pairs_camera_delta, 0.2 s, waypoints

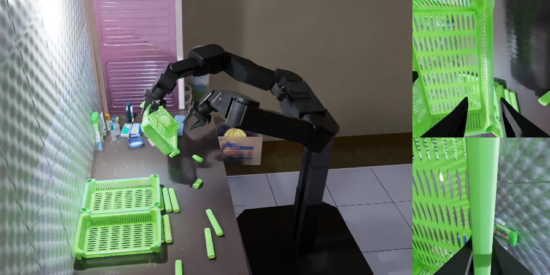R -261 -99 1826, -58 76 30, -81 -50 -29, 14. L -78 -56 1846, -70 59 40, 71 64 29, 40. Base. Camera 1223, 0 -83 -56

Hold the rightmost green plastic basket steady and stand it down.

R: position x=+11 y=+6 z=+7 rotation rx=+5.3 ry=-5.0 rz=-3.1 grip=-14 | L: position x=+12 y=+12 z=-2 rotation rx=-4.4 ry=+4.8 rz=+2.4 grip=+1 | base forward=+0 left=+0 turn_left=+0.0
